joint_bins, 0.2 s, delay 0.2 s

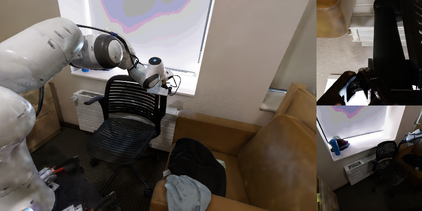R joints 19 66 -10 -65 32 165 -31, 876 169 51, 57 15 -81, -31 95 -4, 53. Camera 20 -416 523, 71 52 -48, 62 -78 8

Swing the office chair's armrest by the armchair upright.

127 125 132 121 127 138 118 218
